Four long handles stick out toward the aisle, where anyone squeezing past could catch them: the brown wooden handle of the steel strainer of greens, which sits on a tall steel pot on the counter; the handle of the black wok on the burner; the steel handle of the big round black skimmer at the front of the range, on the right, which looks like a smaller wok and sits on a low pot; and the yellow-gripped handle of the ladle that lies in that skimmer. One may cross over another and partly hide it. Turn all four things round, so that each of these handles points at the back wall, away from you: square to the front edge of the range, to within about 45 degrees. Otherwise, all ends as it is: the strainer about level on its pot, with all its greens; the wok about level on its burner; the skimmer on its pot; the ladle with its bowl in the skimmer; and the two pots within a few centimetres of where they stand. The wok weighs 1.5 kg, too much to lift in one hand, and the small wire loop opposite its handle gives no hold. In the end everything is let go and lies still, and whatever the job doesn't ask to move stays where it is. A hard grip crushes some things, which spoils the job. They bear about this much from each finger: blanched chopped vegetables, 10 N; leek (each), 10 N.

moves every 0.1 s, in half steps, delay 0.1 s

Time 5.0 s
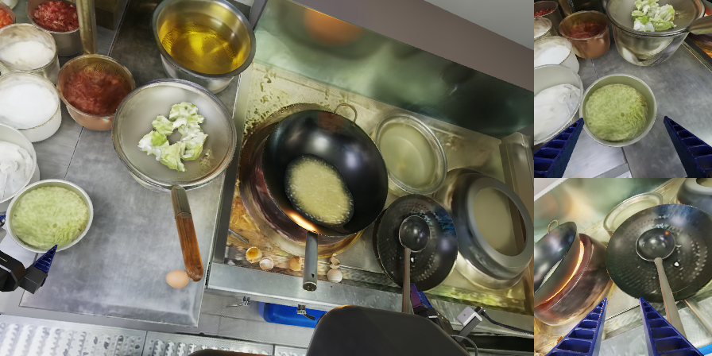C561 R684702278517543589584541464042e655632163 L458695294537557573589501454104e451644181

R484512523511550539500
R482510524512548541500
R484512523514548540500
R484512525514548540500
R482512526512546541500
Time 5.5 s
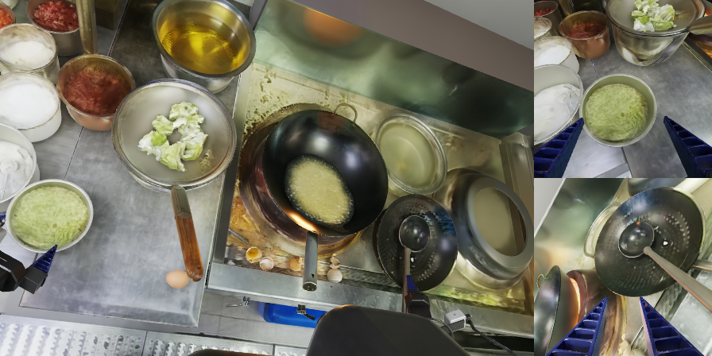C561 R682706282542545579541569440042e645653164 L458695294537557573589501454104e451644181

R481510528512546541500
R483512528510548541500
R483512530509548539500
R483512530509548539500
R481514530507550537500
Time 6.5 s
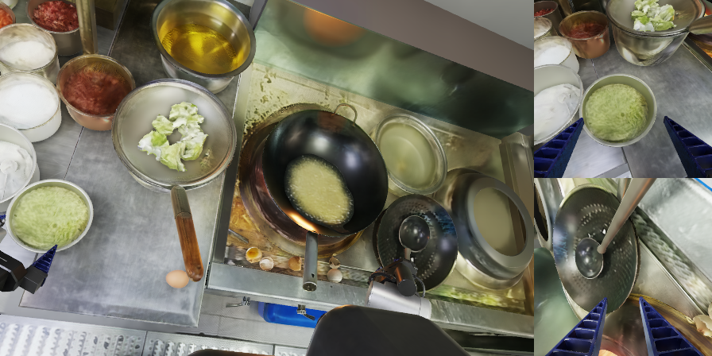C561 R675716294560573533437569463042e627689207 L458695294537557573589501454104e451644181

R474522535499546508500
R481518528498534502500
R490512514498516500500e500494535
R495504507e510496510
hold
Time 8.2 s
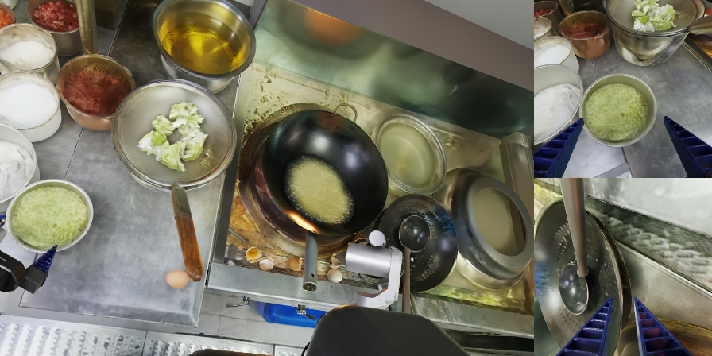C561 R680732302565575513427566486019e629689224 L458695294537557573589501454104e451644181

R500500502500500500491
hold
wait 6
R502500489500492500497
R505500481498486500497
R515500463496476501497
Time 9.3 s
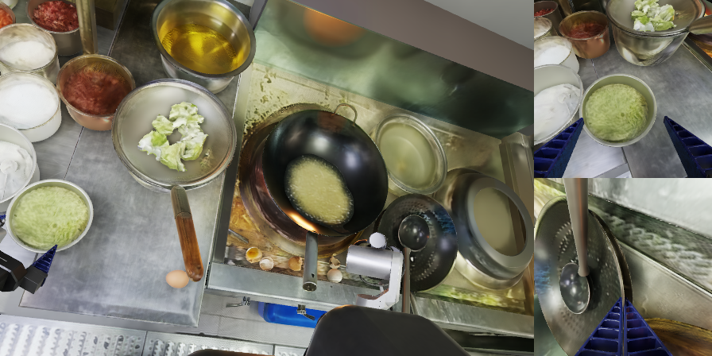C561 R681732301565575515427567483004e631688221 L458695294537557573589501454104e451644181

R523500451494466499497e548484408
R530500444494464499497e554474398
R534500443491464498497
R539498446493464497497
R543498447493464497497
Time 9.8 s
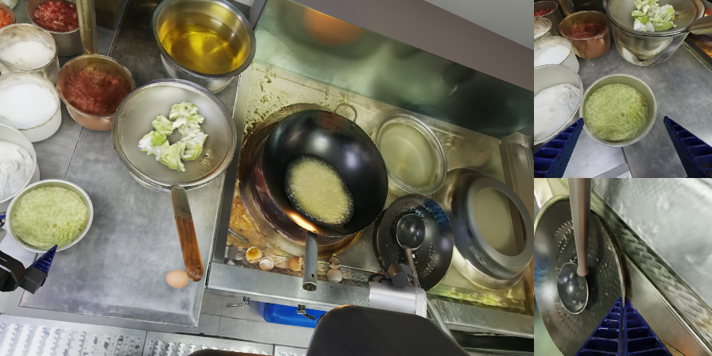C561 R686732292557576532437565458004e641683201 L458695294537557573589501454104e451644181

R546498451493464495497
R549498454495464495497
R553498458495464495497
R558498461495464495497
R559500467495466497497
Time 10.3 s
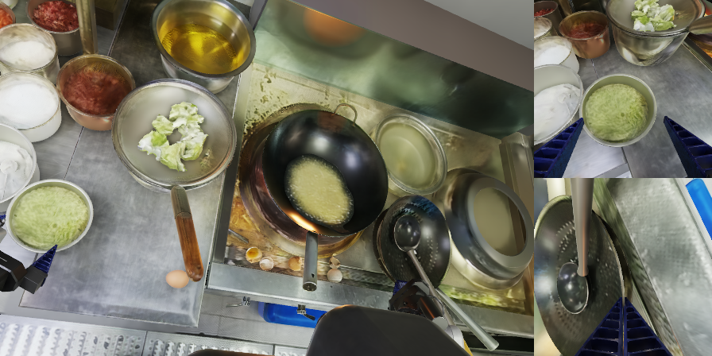C561 R695731283544576548458565437004e654666184 L458695294537557573589501454104e451644181

R557500469495468497497
R552502474497472496497
R547504479497476496497
R536506483497480496498
R528504487495484497498
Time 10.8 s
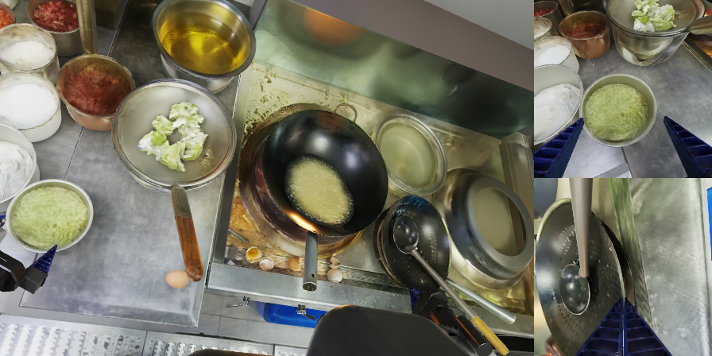C561 R706731279530575558477565428004e667645182 L458695294537557573589501454104e451644181

R520506488496488499498
R517506491498490498498
R512506490498492500498
R513506492498492500498
R517506493498490500497
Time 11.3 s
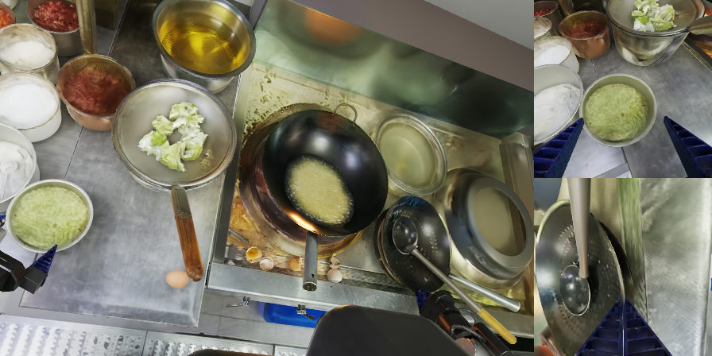C561 R710731278524576561485565425004e672636188 L458695294537557573589501454104e451644181

R519504494500486500497
R524502498500482502497
R527500501500482502497
R531500504500480502497
R536500506500476502497
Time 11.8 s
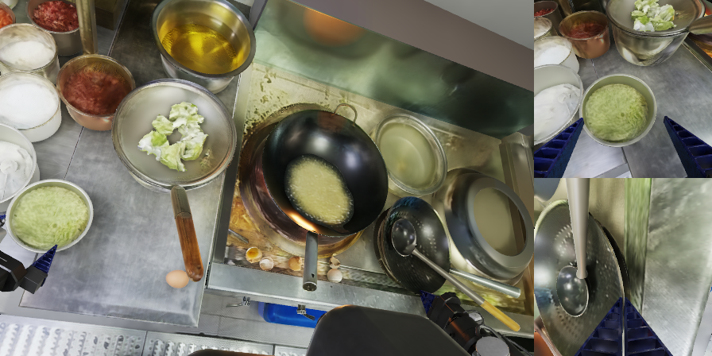C561 R715732278513576563497564423004e670647190 L458695294537557573589501454104e451644181

R534500508502478502497
R530500509502482502497
R526500507500486502497
R522500508500488500497
R515500505500492500497
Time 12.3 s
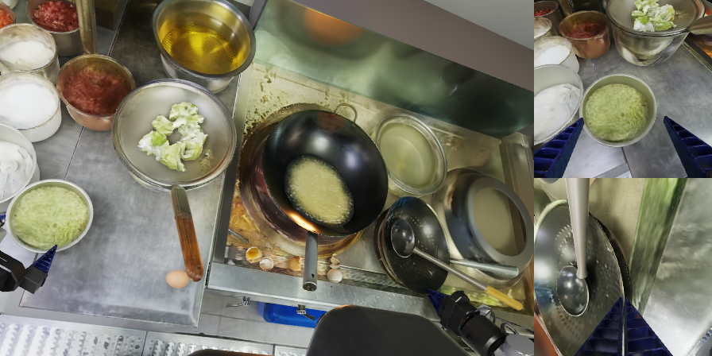C561 R722732279500576566510565425004e672653206 L458695294537557573589501454104e451644181

R511500502
R508500501498498498538
R506500499498498498538
R500500502500498498529
R500500500500500498509
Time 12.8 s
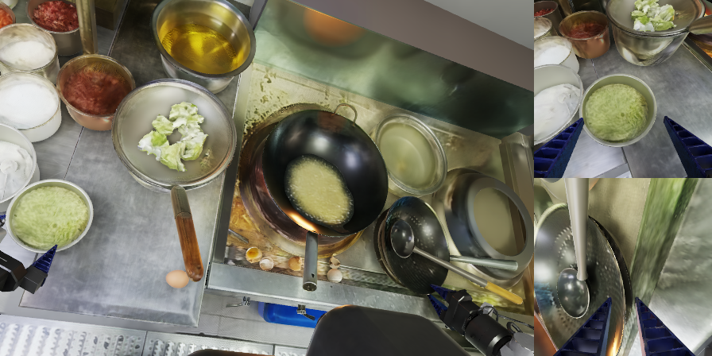C561 R723732280498576565512565425036e673652214 L458695294537557573589501454104e451644181

hold
hold
hold
hold
hold
hold
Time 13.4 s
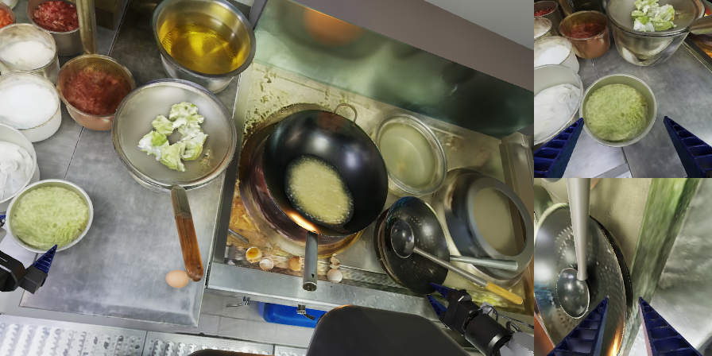C561 R723732280498576565513565425041e673652212 L458695294537557573589501454104e451644181

hold
hold
R499484486
R501468473
R495444464496492501500
R487426464494486501500
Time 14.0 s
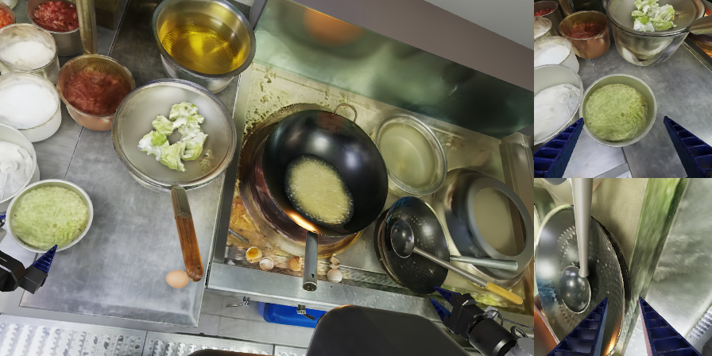C561 R723727276498576565513564425041e673649208 L458695294537557573589501454104e451644181

R464416494483466497500
R443418521475448495500
R435422545472442489500
R435436547471444485500
R432444551474444478500
